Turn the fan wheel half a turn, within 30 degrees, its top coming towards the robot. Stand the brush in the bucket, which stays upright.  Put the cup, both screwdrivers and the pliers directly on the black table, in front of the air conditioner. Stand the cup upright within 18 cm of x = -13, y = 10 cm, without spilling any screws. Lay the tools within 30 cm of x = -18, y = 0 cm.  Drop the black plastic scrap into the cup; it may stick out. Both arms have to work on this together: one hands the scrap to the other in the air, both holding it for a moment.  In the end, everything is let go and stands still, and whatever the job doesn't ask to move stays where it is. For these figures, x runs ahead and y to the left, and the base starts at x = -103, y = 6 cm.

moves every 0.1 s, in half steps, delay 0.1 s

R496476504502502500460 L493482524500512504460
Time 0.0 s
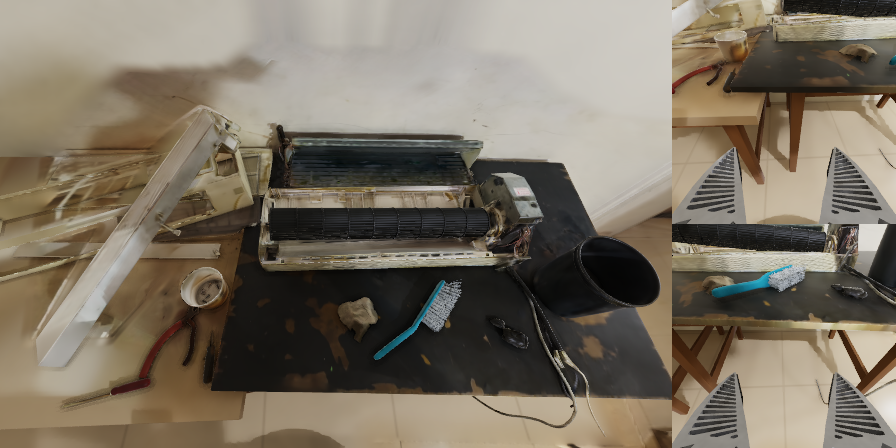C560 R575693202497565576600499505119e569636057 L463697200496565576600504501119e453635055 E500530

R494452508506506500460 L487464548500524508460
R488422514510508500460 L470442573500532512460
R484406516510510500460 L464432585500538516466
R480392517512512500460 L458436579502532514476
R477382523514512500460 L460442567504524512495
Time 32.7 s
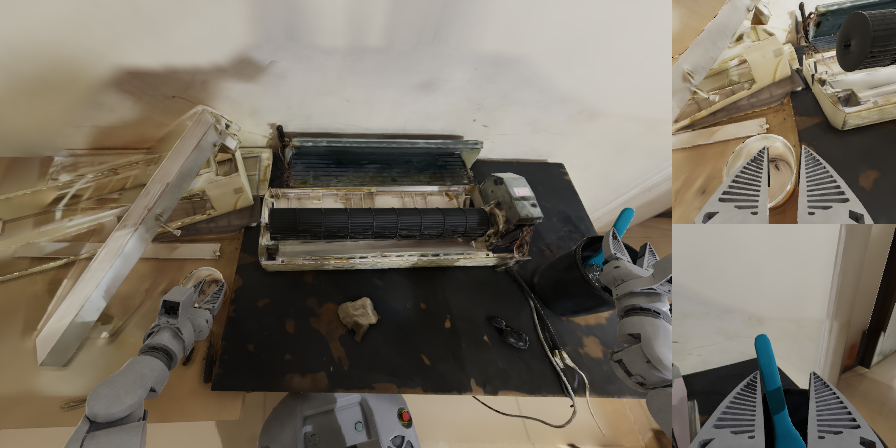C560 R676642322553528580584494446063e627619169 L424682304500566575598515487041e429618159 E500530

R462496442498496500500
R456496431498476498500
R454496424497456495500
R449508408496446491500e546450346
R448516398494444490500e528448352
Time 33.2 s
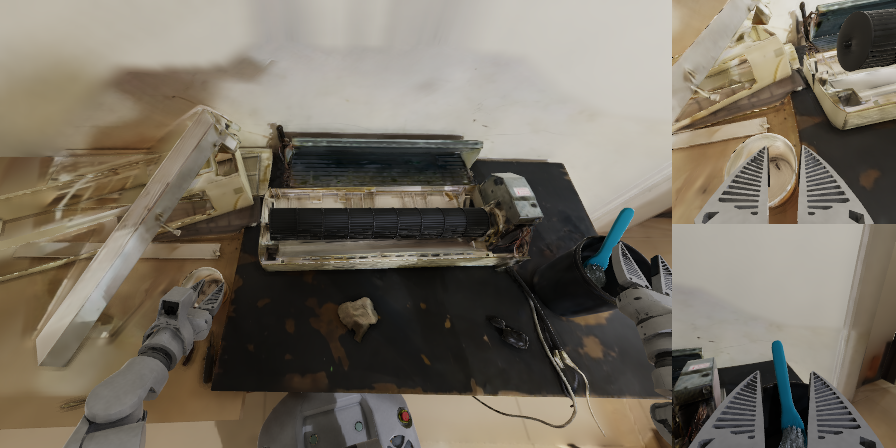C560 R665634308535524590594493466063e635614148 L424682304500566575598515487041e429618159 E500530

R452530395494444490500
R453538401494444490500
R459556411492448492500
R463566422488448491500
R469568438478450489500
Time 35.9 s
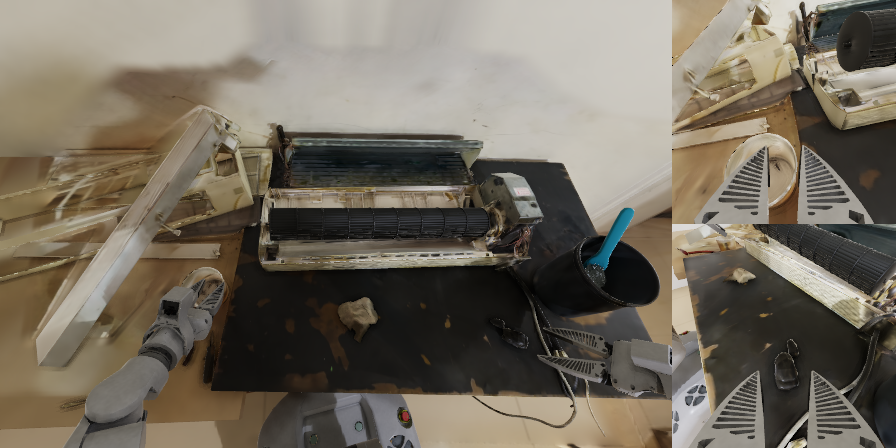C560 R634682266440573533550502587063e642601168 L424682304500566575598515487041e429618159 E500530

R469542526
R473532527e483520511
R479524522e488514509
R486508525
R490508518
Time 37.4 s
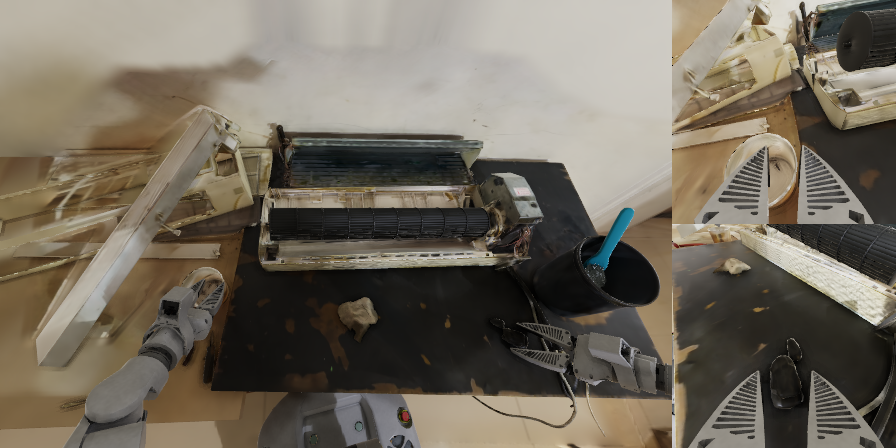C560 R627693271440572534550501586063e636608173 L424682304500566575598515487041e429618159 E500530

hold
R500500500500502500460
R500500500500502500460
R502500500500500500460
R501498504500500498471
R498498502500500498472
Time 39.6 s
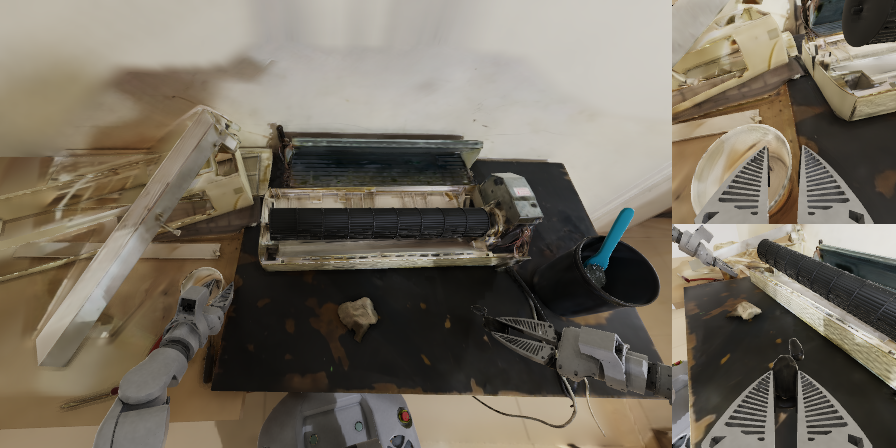C560 R601675274433563540551499586029e645599160 L425696308500566575598515487041e432617163 E500530

R500500500500500500500 L500500500
R486496507 L498504498
R480498499 L497506497
R500500500
hold
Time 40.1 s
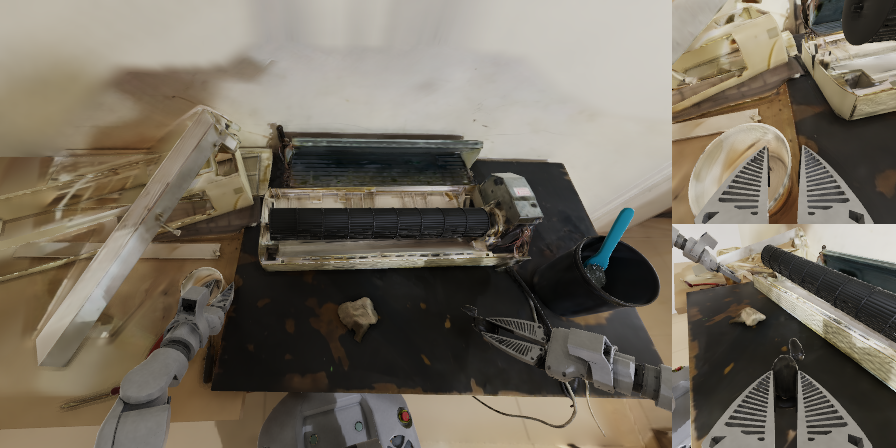C560 R598675274432561540550499586029e644600159 L425696309500566575598515487041e432617164 E500530

L498500500500500500465
R502498502 L498500500500500500465
L498500500500500500483
hold
hold
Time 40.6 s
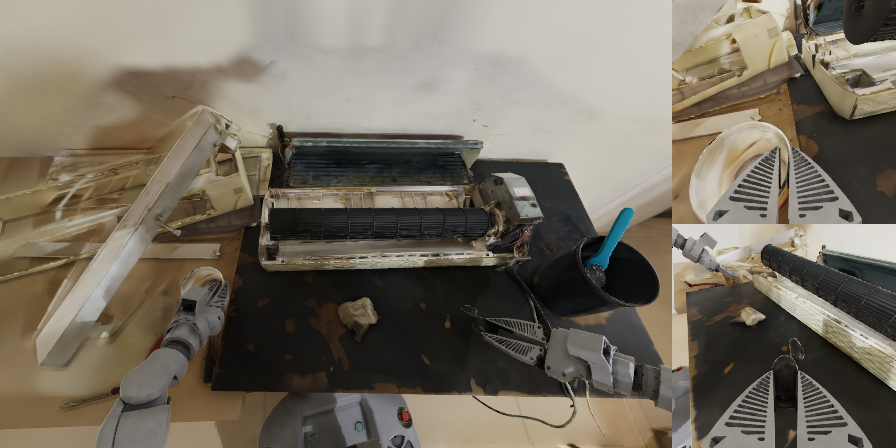C560 R598675274432562540551499586029e644600159 L425696308500566575598515487010e432617163 E500530

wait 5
L502470500
L502440502
L506416501
L511408496
L546424478500512500490
L577446458500526500490
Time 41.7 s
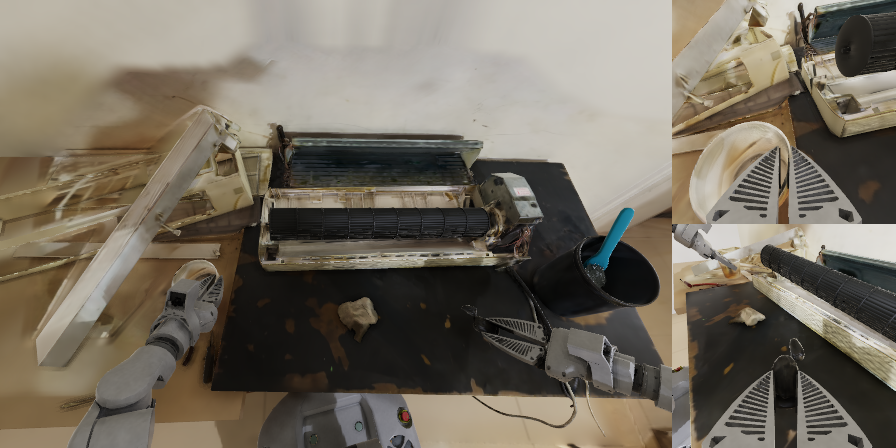C560 R598675274432561540551499586029e644600159 L427680308501566575598515486010e430616162 E500530

L604480440498532500490
L612498433500534502490
L626506441498538500490
L630504454498540500490
L630498479500540500490
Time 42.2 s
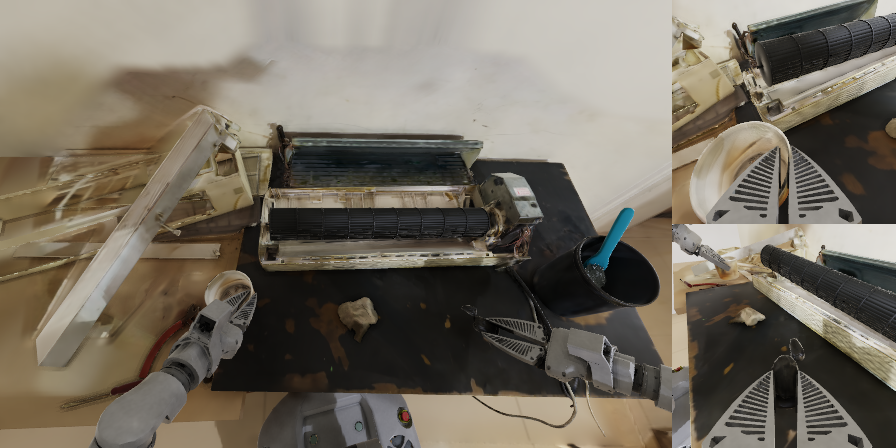C560 R598675274432561540551499586028e644600159 L455675294523567571589515457010e425617154 E500530

L632496496502540498490
L611500509502536498490
L590508512502530498490
L549524511502516498490
L519538508
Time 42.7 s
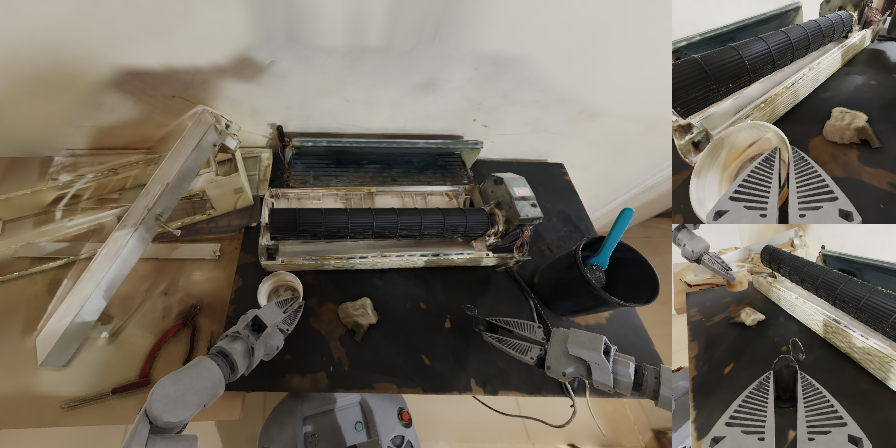C560 R598675274432561540551499586028e644600159 L482679292543567561572514432010e425614160 E500530

L505540503
L506534499
L506518501
L506506501
L504498501
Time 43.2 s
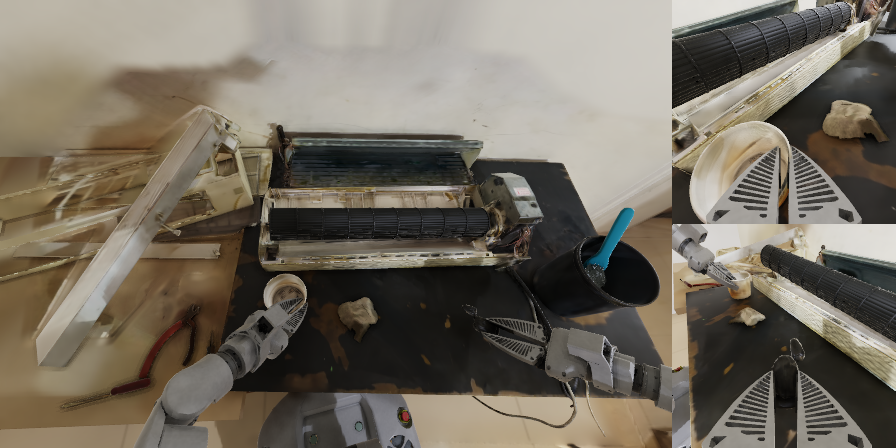C560 R598675274432561540551499586028e644600159 L483686293544566560572514432010e427615161 E500530

L504498501
L504498501
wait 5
R477496503502500502500 L500500500500500500540
R452490505503500507500 L500500500500500500540
R419486506506500512500 L498486498500500500531
R398484507508500512500e480536489 L497472497500500500507
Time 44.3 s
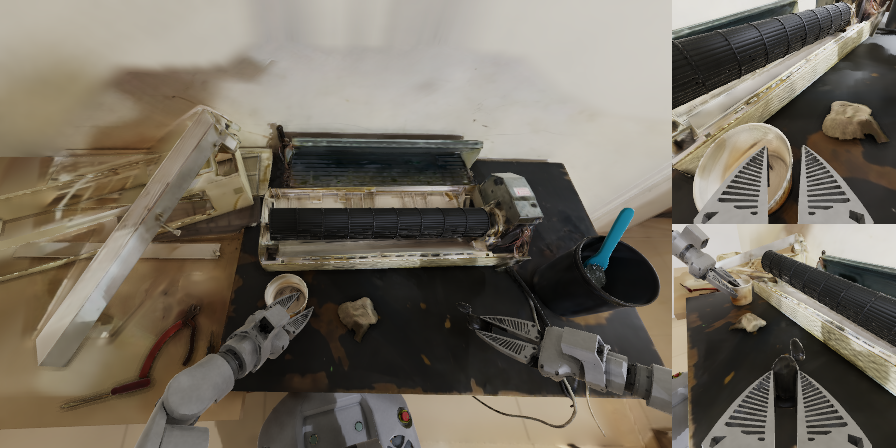C560 R592673275431559542551499586028e643602158 L484685293544566561571515432045e427615161 E500530

R383480508509498514500e475544492 L498446491
R380478511509498514500 L501426488
R378476513509500514500 L523428489493490476500
R378472513511500515500 L542442489488482454500
R387476511509498514500 L566464482482480443500
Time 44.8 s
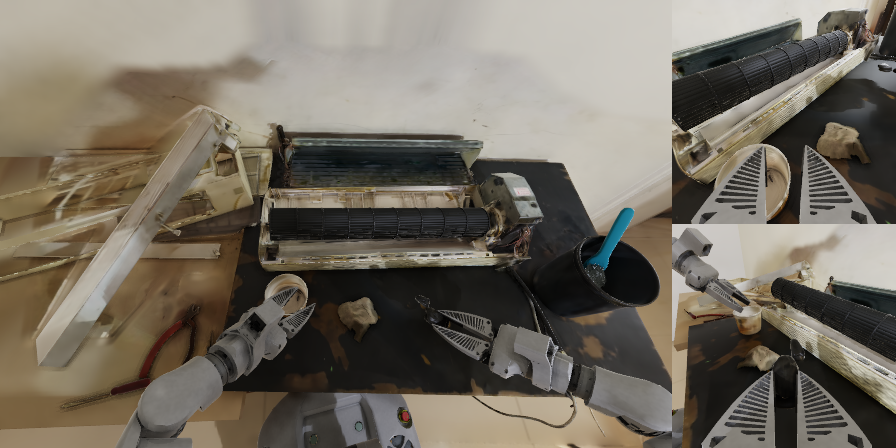C560 R563669278424546546552500586028e638611157 L486670292548562562576506435048e427615159 E500530

R396476513509498512500 L577472479481480438500
R419480514508500508500 L583480478482480436500
R437484508506500508500 L583486478482480436500
R466492505e479520503 L585490478482480436500
R487496501 L585494478482480436500
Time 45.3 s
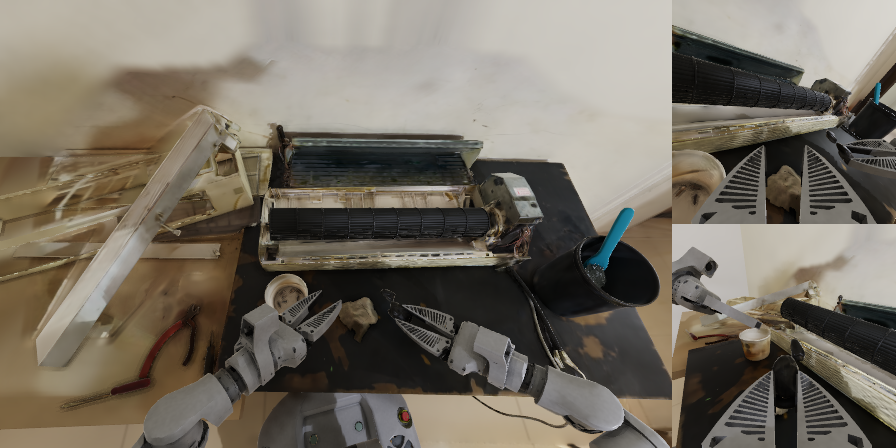C560 R542665280420536548552500585028e631618158 L504661289564540566576456453048e442628152 E500530

L585498478482480436500
L585502478482480434500
L581502488484480437500
L577502497485482441500
L568500516492490465500e544500498
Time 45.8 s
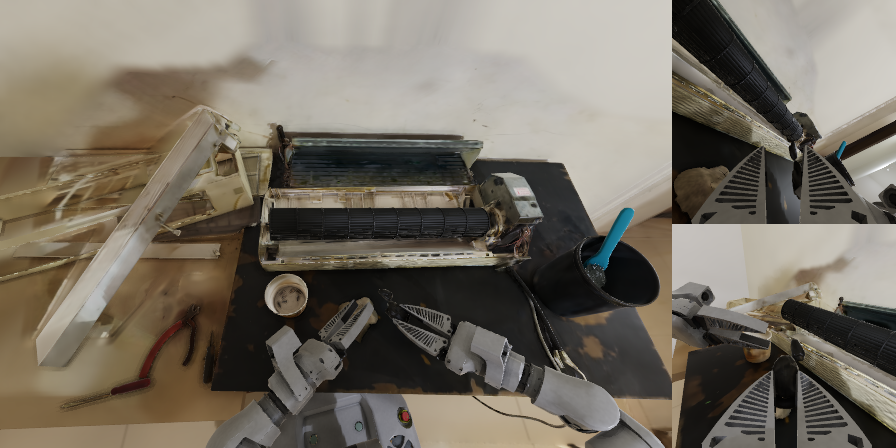C560 R541665280420536548552500586028e630620158 L523659286566514574547416474048e466637143 E500530

L558502532497496487500e505494524
L540504542
L532502546
L520496531
L508494512e489496514
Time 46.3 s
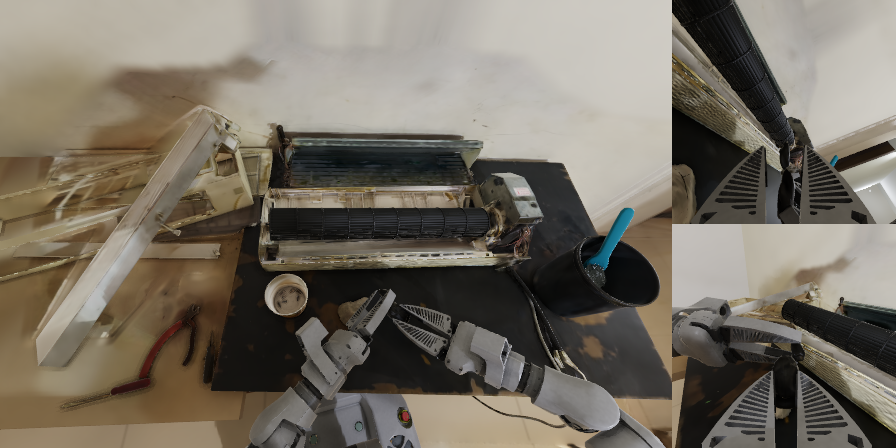C560 R541665280420536548552500586028e630620158 L535660294564509576538410478048e471636147 E500530

Le489498504
L494500501
L496500501
L496500501
hold
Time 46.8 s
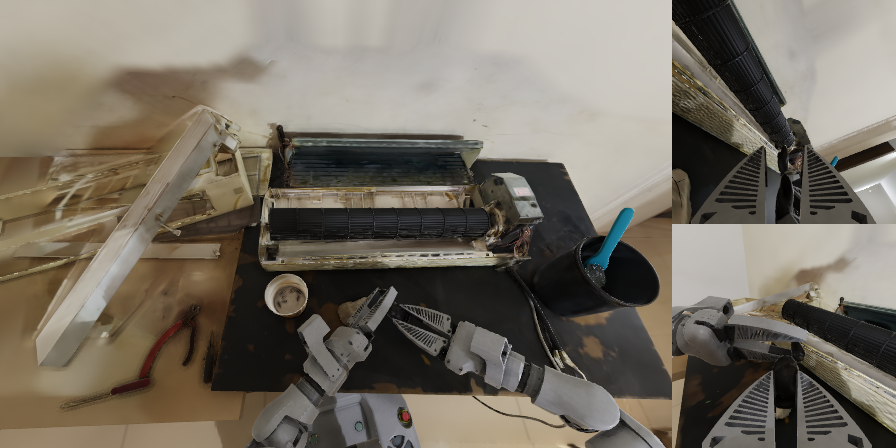C560 R541665280420536548552500586028e630620158 L536660295564509576539411478048e470635148 E500530

hold
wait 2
L502498500500502500460
L502498500500500500460
L500498498500500500471
L502500498500500500493
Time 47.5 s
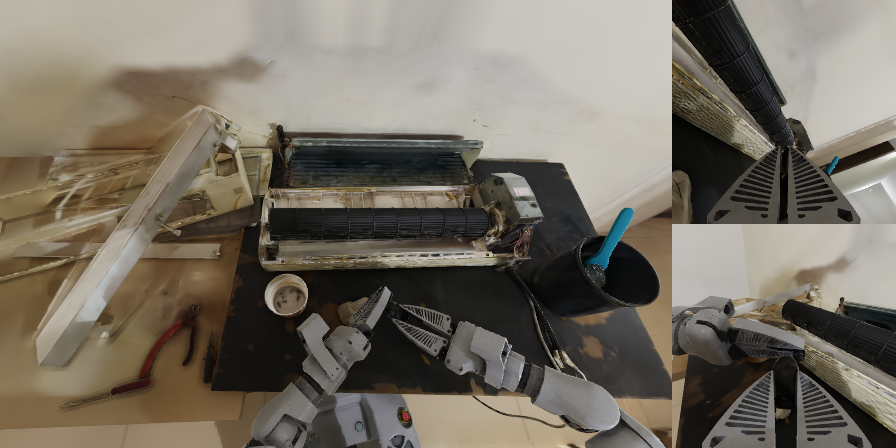C560 R541665280420536548551500586027e630620158 L536660295564509576539411478007e470635149 E500530

L502498498500500500494
L502498498500500500494
hold
hold
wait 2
R502502500500500500533
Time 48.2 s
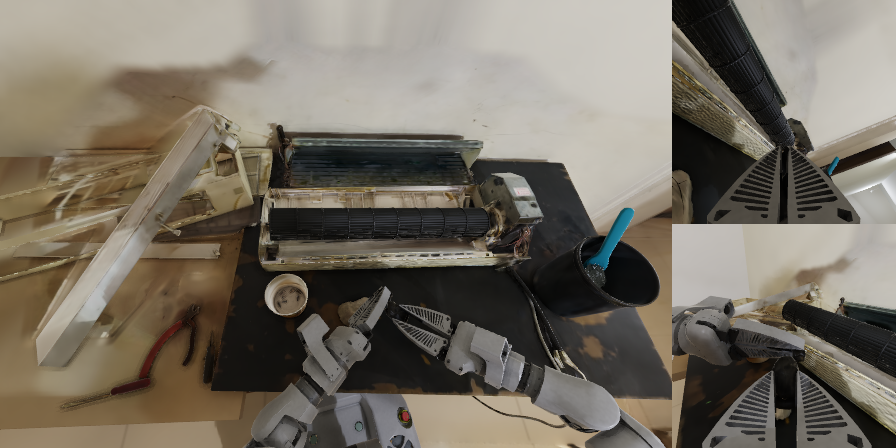C560 R541665280420536548551499586027e630620158 L535660295564509576539411478007e470635149 E500530

R502502500500500500533
R504500501500500500518 L500500500
R505498497 L496500501e474498504
R524490485 L492500500e468498505
R544482471 L476510505
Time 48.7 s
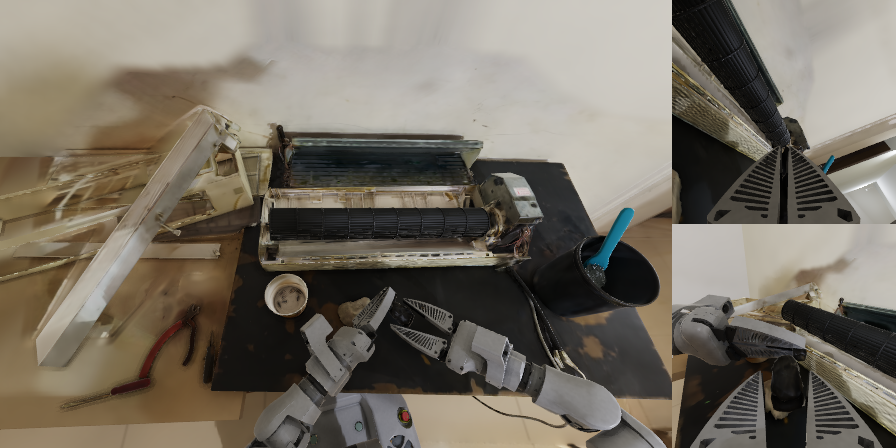C560 R543664280420536549552499586058e631619157 L537658294565508576537410477007e468635149 E500530

R560484461495508497500 L478504507
R573490459493516494500 L480498508500500500494
R570508465488530491500 L449496509509498525494
R564520474484542488500 L421492513517498549494
R529522474487524493500 L394490515523496561494e429494488
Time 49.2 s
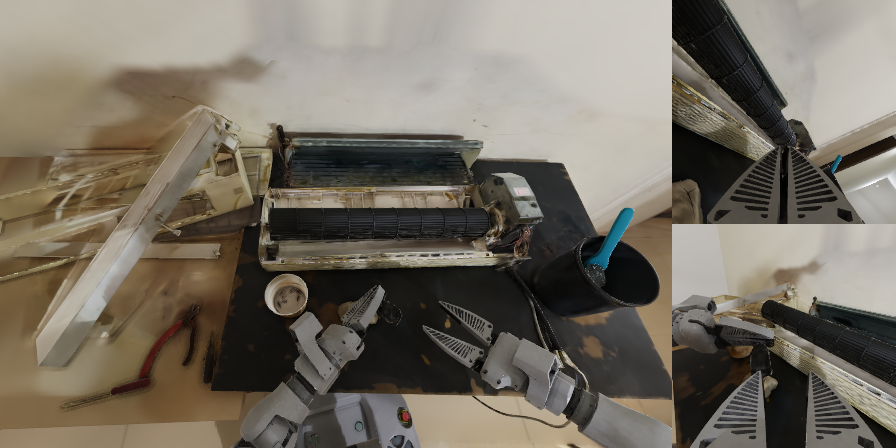C560 R560658277432541561566497575058e639611146 L530658296563512576547416474007e462635148 E500530

R501520476492504500500 L375490516523494563494
R500506492 L364486522525494563494
R497502495 L366482522525494563494
R499500496 L366480521525494563494
R498500498 L366478521525494563494
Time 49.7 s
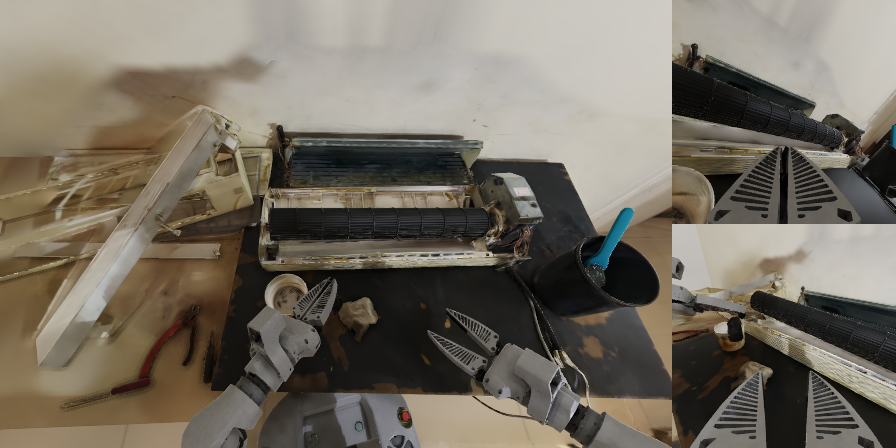C560 R562660274437545564571499571058e640609141 L500656300550527582583459463007e445631146 E500530

L379488519523494561494
L391498518523494559494
L427532512515498534494
L460562505506498512494
L482572500
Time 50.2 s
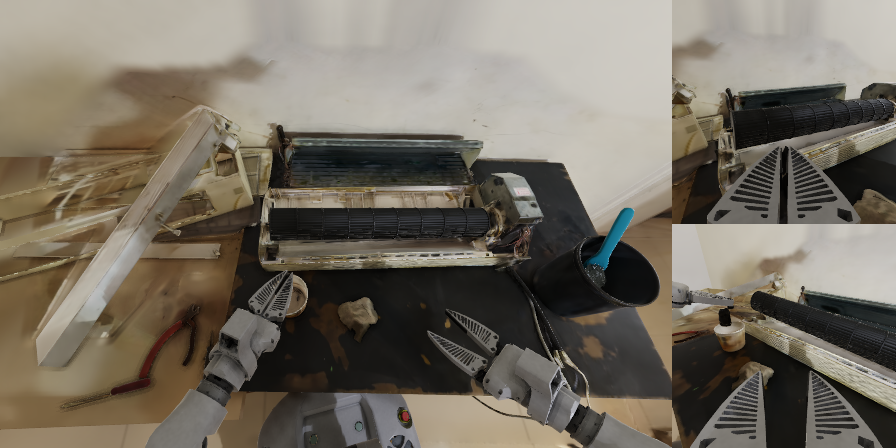C560 R562660274437545564571499571058e640609140 L476659304535531588593502463007e433626143 E500530

L494560501
L496550501
L496546501
L497524503
L497504503
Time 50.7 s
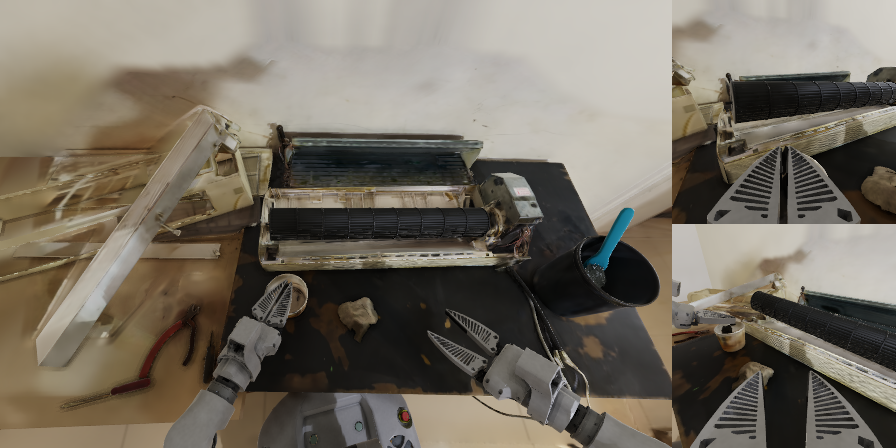C560 R562660274437545564571499571058e640609140 L475674303534532588593502463007e435627144 E500530

L497494503
L497496503
L495496503
L495496503
L498496502
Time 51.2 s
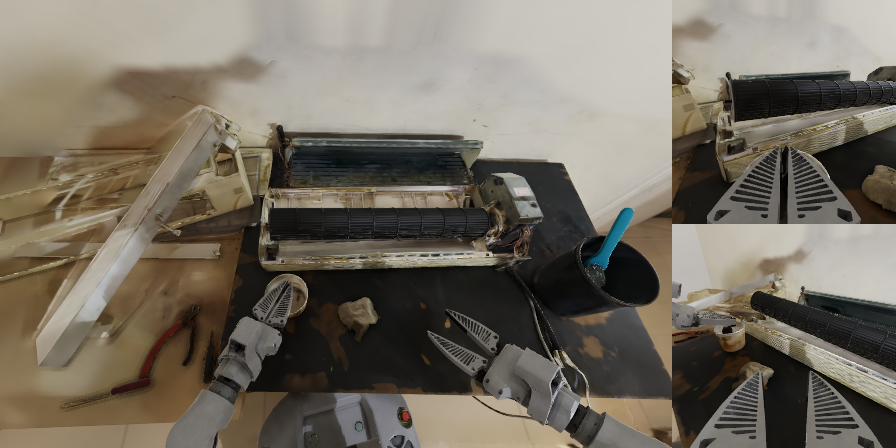C560 R562660274437545564571499571058e640609140 L475674303534531589593503463007e435627144 E500530

hold
hold
L498498502500500500534
L498498500500500500534
L497496497500500500524
L495492493500500498505
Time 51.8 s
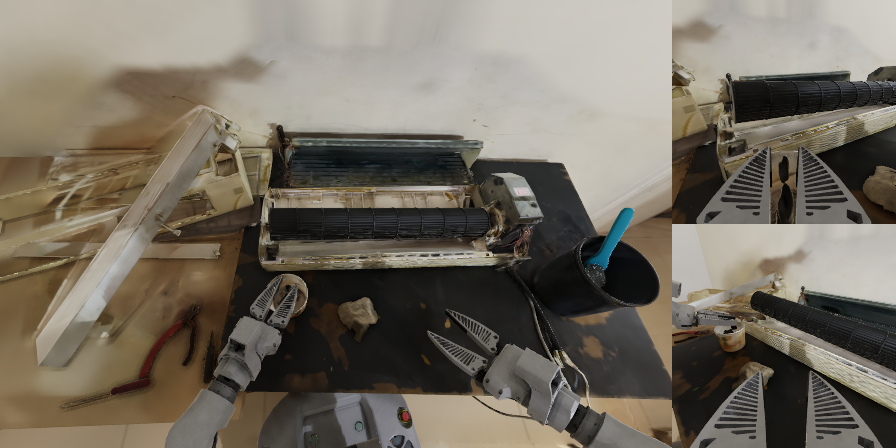C560 R562660274437545564571499571058e640609140 L475674304534531589593503463036e434627143 E500530

L492480480
L489470467
L483464457
L480462452
L463466448489496502500
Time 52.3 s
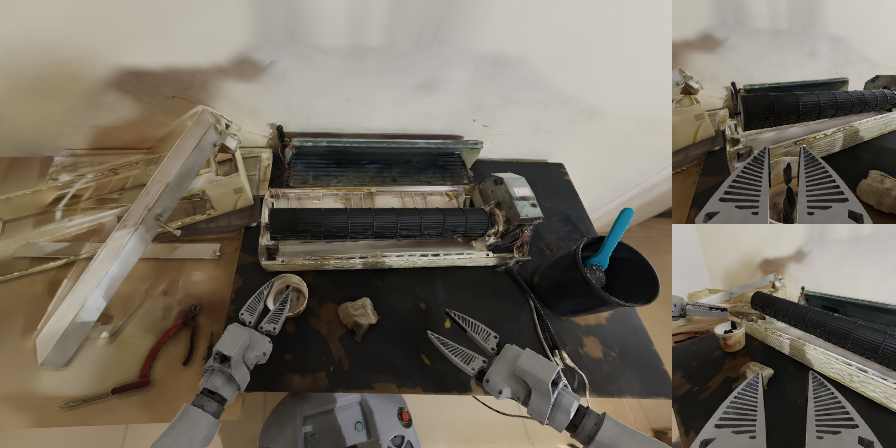C560 R562660274437545564571499571058e640609140 L471665298534530589593503463038e431627137 E500530

L445472444483490502500
L417478440479482503500
L400484434475478502500
L395510431475478502500
L397532431477480503500
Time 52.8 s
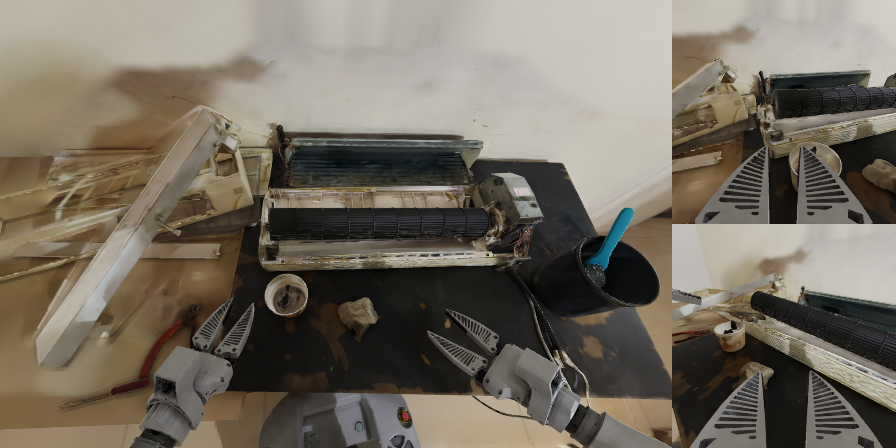C560 R562660274437545564571499571058e640609140 L450656284521543588597501477038e426624126 E500530

L400562434474480504500
L405576439472480504500
L413586443475480502500
L412594445477480501500
L419598449479482501500
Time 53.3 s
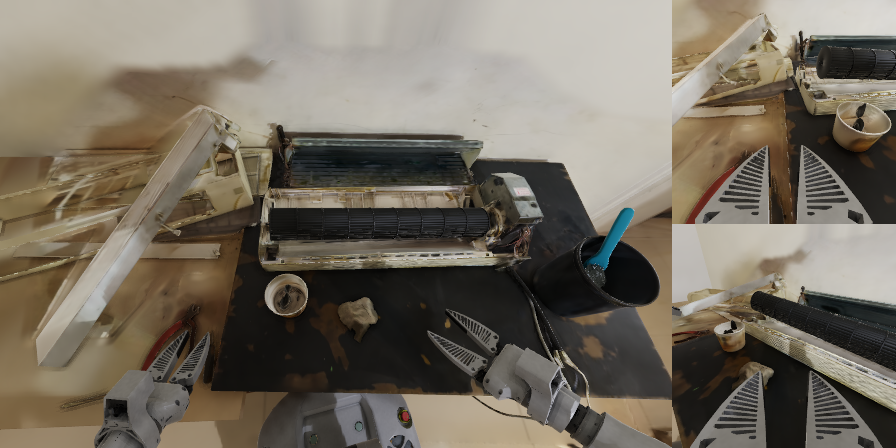C560 R562660274437545564571499571058e640609140 L425672270504561579600501494038e424622121 E500530

L424594454481484502500
L443574462485488503500
L455554471489490502500
L474528486496494501500
L491512494
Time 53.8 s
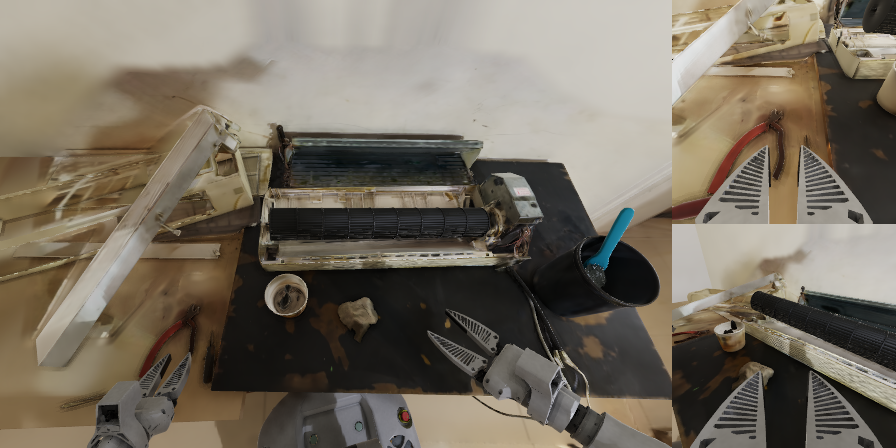C560 R562660274437545564571499571058e640609140 L410689261495570571600502505038e423622120 E500530

L498504498
L498502498
hold
L498502498
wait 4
L496526516500502500495
L495552532498506500495
L495554540
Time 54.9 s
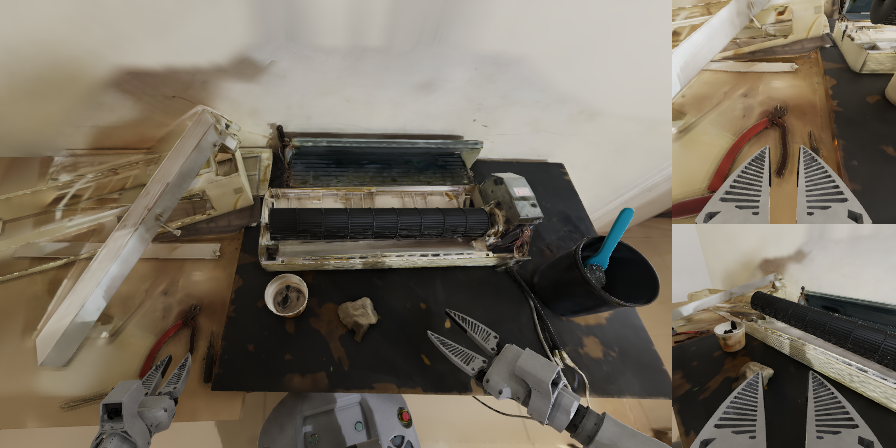C560 R562660274437545564571499571058e640609140 L409695262495571570600503505036e424622121 E500530

L490546543
L496532534
L500518525
L501508515
L504504509
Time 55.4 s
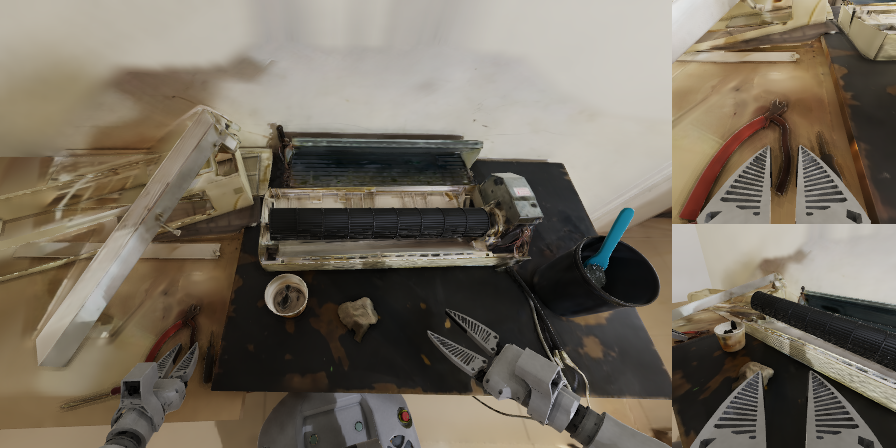C560 R562660274437545564571499571058e640609140 L408705268495571570600503504034e423622129 E500530

L504504509
L504504509
L503502507
L503498505
L505498503
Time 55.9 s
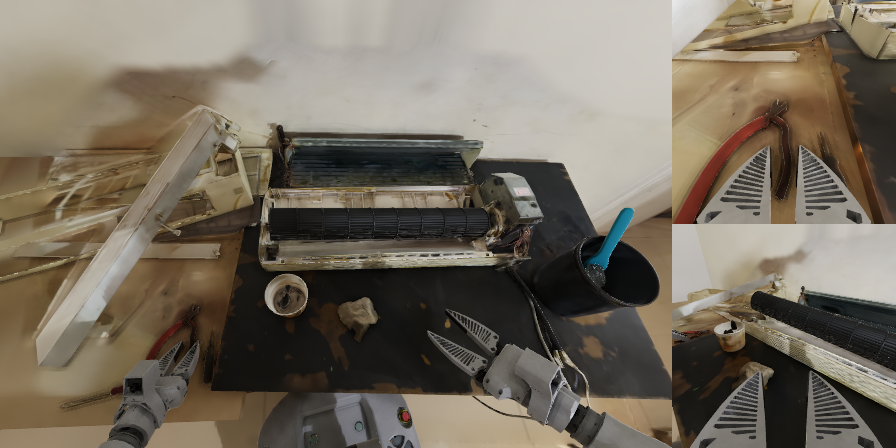C560 R562660274437545564571499571058e640609140 L407706270495571570600503504034e423622130 E500530

L505498503
L505498503
L503498503
hold
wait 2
L500500500502502500466
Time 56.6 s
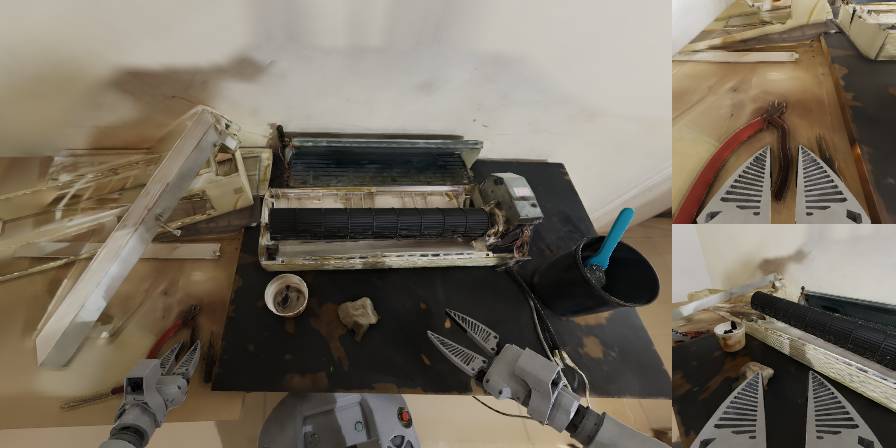C560 R562660274437545564571499571058e640609140 L408706270496571570600503503034e423622131 E500530

L500500500502502500466
L497504495500500500486
L499504496498500500491
L499504496498500500491
L499504496498500500491
L500502498
L500502498
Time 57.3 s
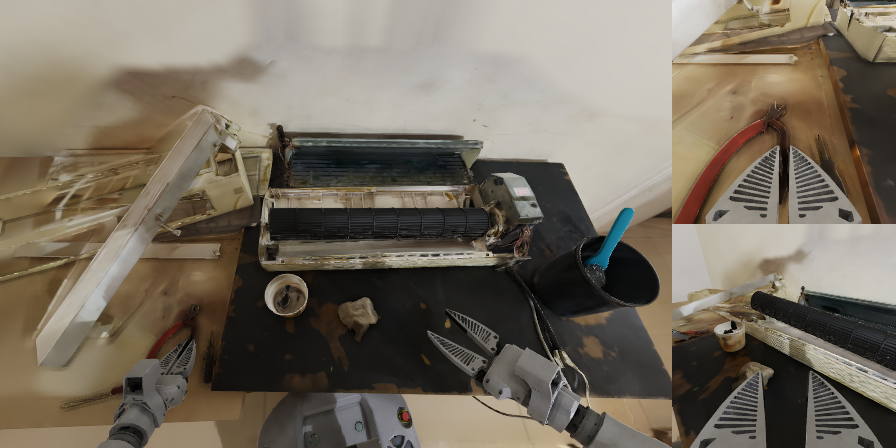C560 R562660274437545564571499571058e640609140 L408705270496570571600503502010e423622130 E500530

hold
hold
L500502498500500500514
L500502498500500500513
L500502498500500500511
L502496502
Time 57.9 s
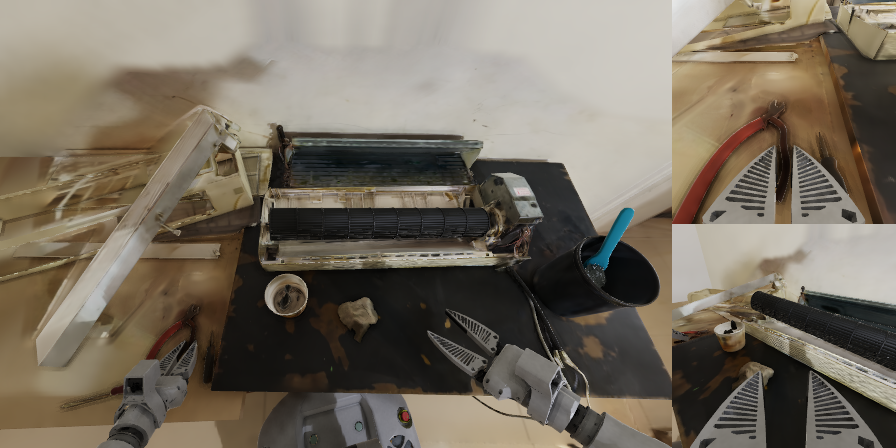C560 R562660274437545564571499571058e640609140 L408706270496571570600503503020e423622130 E500530

L502496502
hold
hold
L500500502
L500502502
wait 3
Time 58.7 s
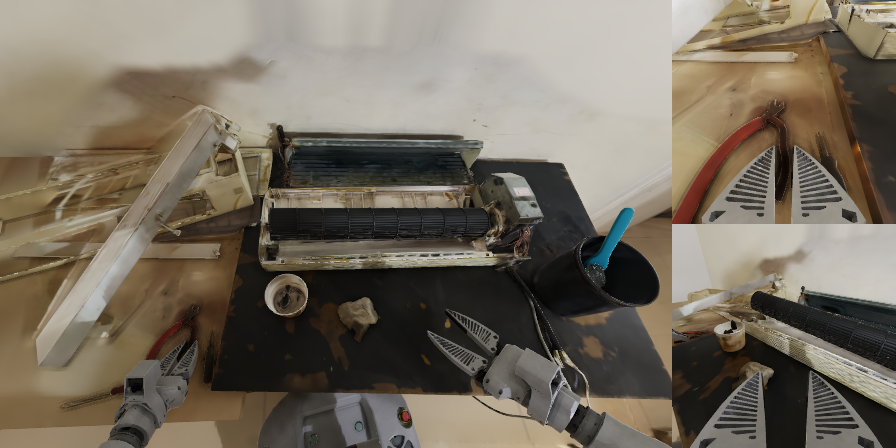C560 R562660274437545564571499571058e640609140 L408706270496571570600503502020e423622130 E500530

hold
L500500502500500500479
L500500500500500500479
L500500500500500500489
L500500500500500500489
L500500500500500500489
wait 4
L500470500504500501490
L500440500508500500490
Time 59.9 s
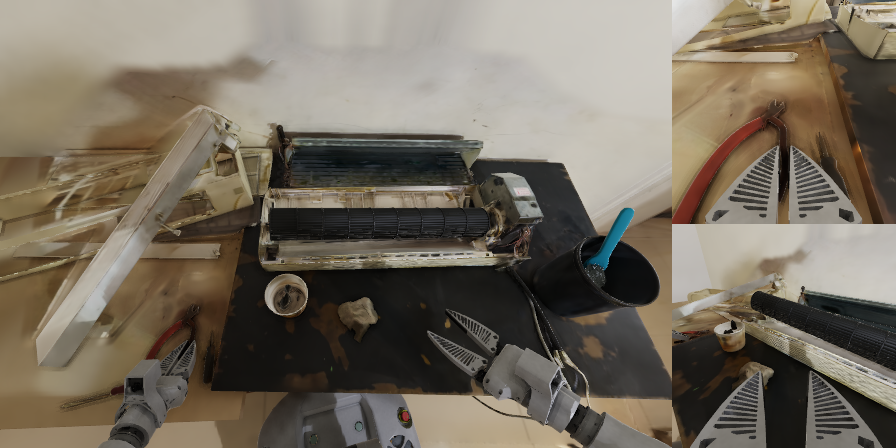C560 R562660274437545564571499571058e640609140 L408705270496571571600503502011e423622130 E500530

L507420495512500501490
L518416492512500501490
L559436477508508500490
L594456466502514498490
L617476457498516498490
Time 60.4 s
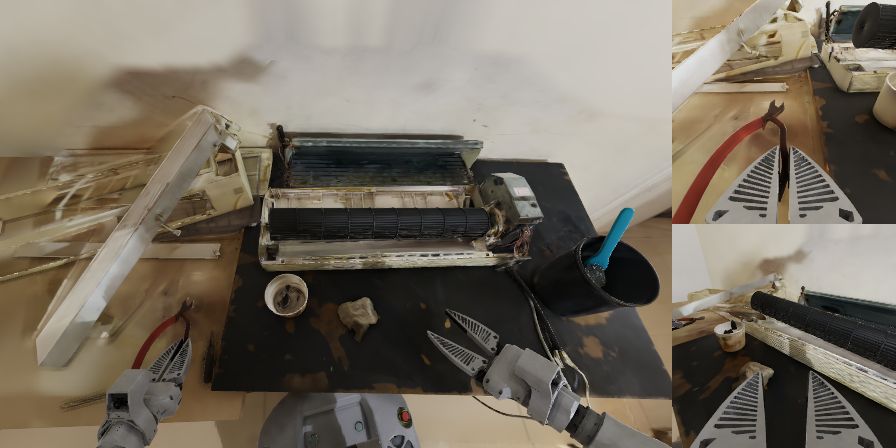C560 R562660274437545564571499571058e640609140 L415687269498564577600503499011e424622121 E500530

L621482454500516500490
L628490451498518500490
L628490451498518500490
L625488455500518498490
L625488455500518498490
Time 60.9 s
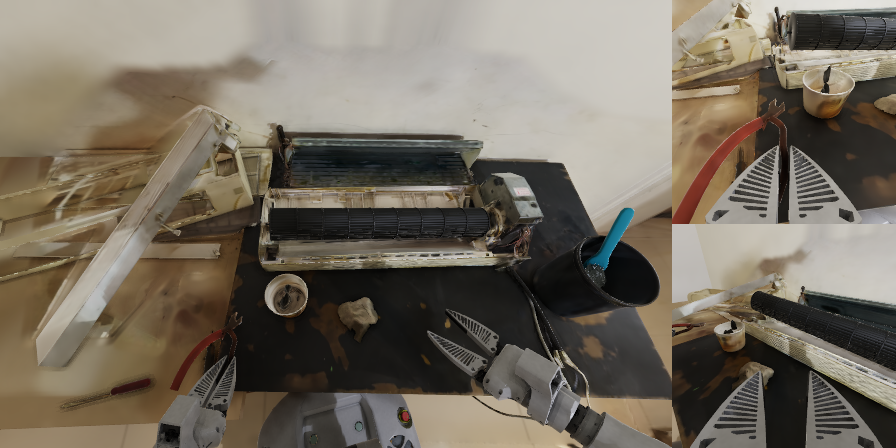C560 R562660274437545564571499571058e640609140 L447682258510564576599503484011e428624112 E500530

L624490461498518500490
L625490467498516502490
L623490475500516502490
L625492482502518500490
L623494491502518500490
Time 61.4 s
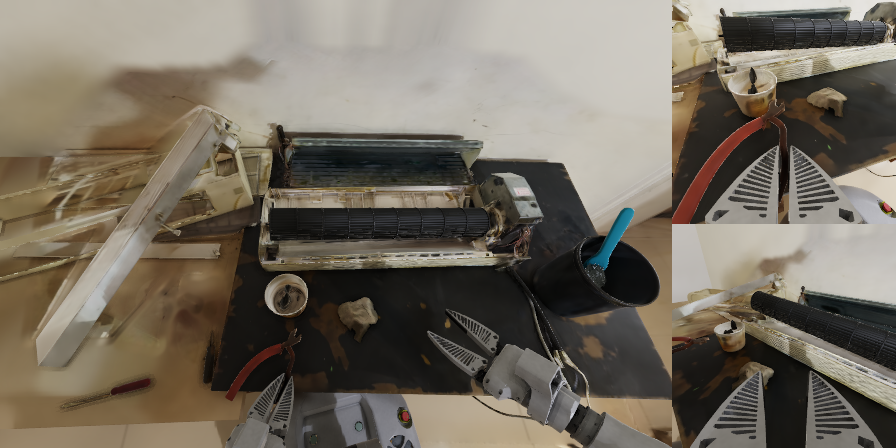C560 R562660274437545564571499571058e640609140 L480680249523565573595502468011e432627112 E500530

L621494499502518500490
L619494509502518500490
L620498515502516500490
L618502523502516500490
L619504527502516500490
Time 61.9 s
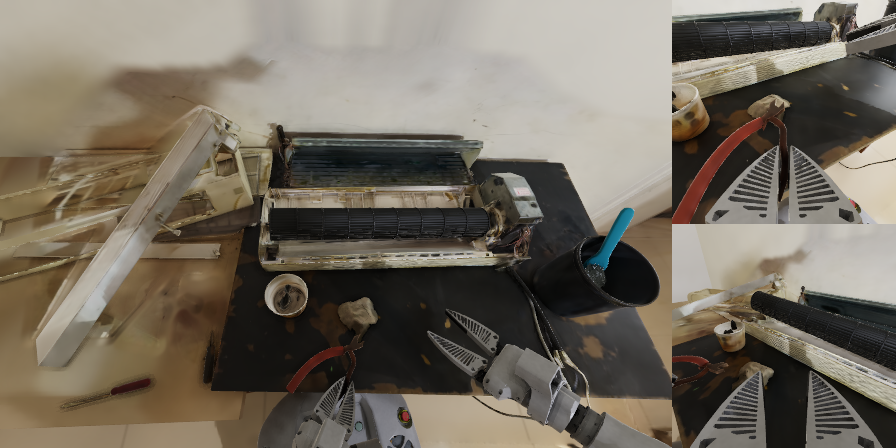C560 R562660274437545564571499571058e640609140 L514682248536564568588502452011e439632124 E500530

L618504533502516500490
L620504534502518500490e539502591
L619502537502518500490e541496591
L621500538502516500490
L607504535502514500490
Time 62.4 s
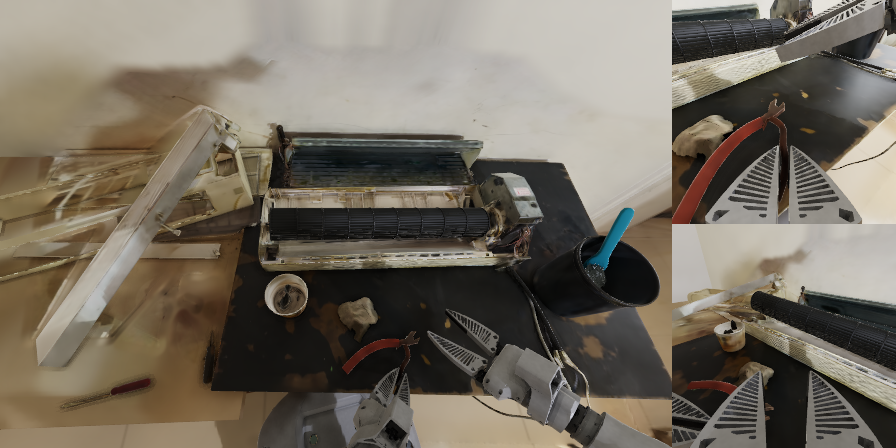C560 R562660274437545564571499571058e640609140 L546686252546565560579502438011e449633144 E500530

L589510531500512502490
L548526521494508507490
L522536513490502510490
L503536507492500506490
L501526504
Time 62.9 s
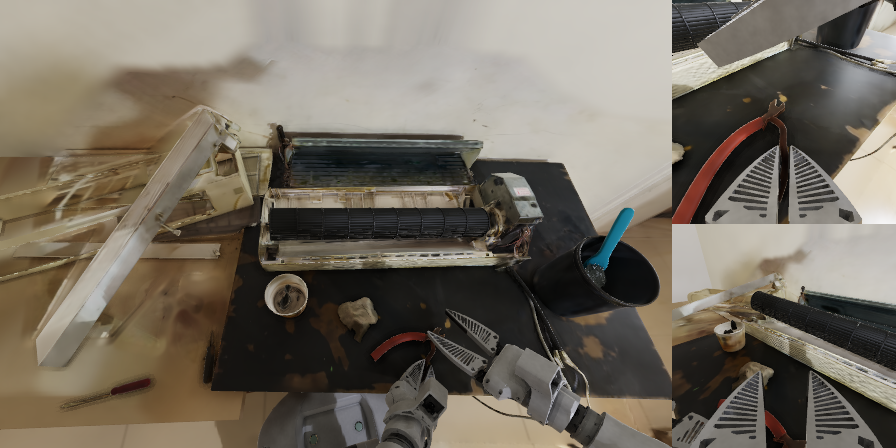C560 R562660274437545564571499571058e640609140 L561693256547570554574502433011e460631158 E500530

L499514504
L500504502
hold
hold
L500498502502500500539
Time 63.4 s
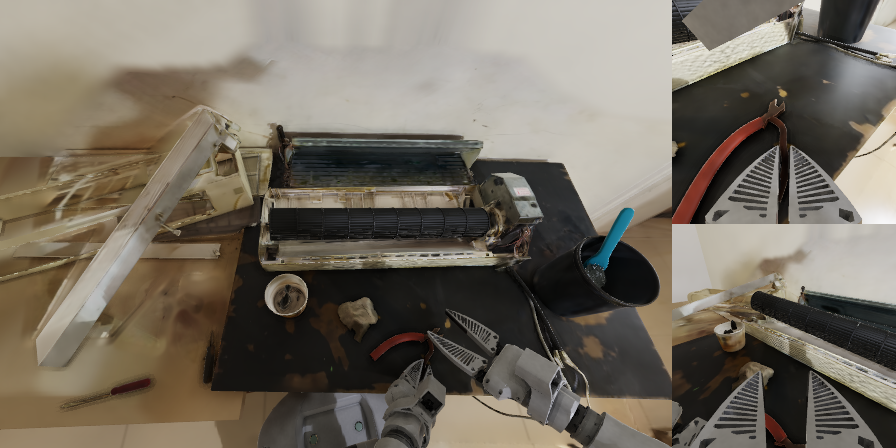C560 R562660274437545564571499571058e640609140 L561696257547571553574502432011e460631159 E500530

L500498502500500500539
L500500500500500500529
L500500500500500500506
hold
hold
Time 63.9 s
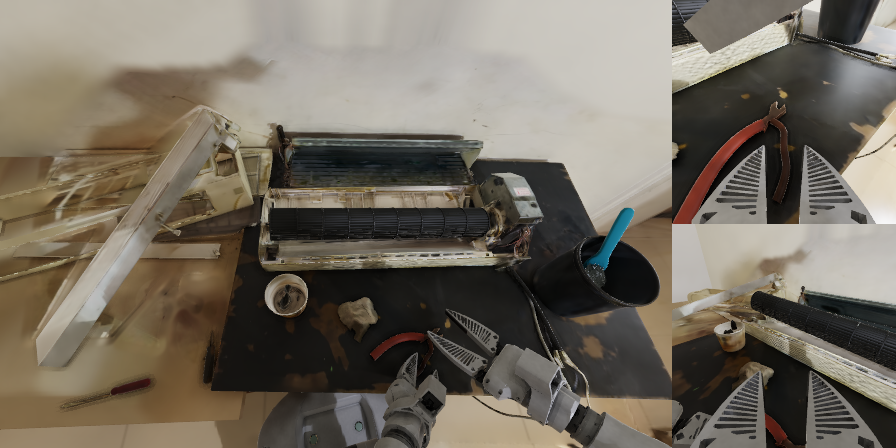C560 R562660274437545564571499571058e640609140 L561696257547570553574503432047e460631158 E500530

hold
L498488498502500498500
L497474495
L485452493508500494500
L478436491513500489500
L436458485505502497500
L399484483496506507500
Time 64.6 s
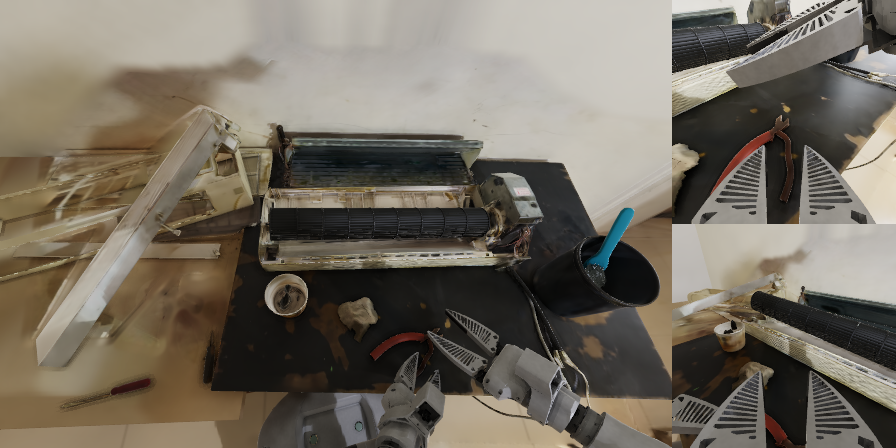C560 R562660274437545564571499571058e640609140 L558685256550565558574503432047e453631154 E500530

L369502488494508515500
L360506493496508516500
L356508494496506516500
L357510490494506515500
L357510490494508515500
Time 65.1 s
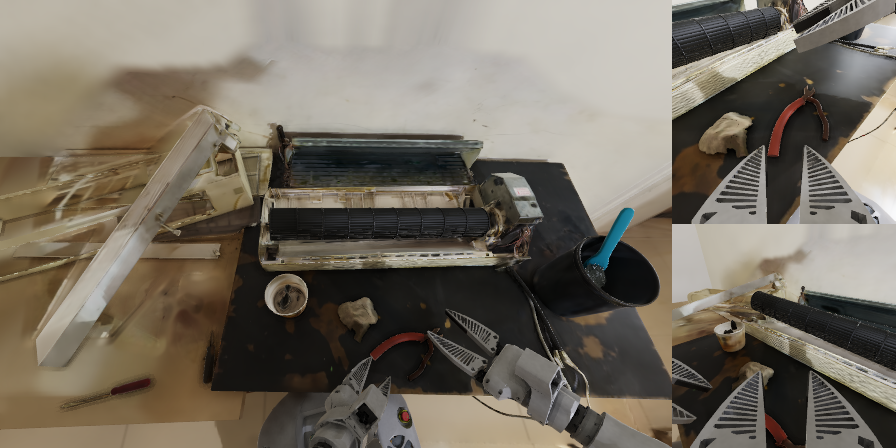C560 R562660274437545564571499571058e640609140 L526684253547572552569507428047e431622152 E500530

L356508492496508516500e405420484
L355504496497506514500
L353502497497506514500
L353506495496506516500
L356506494496506516500
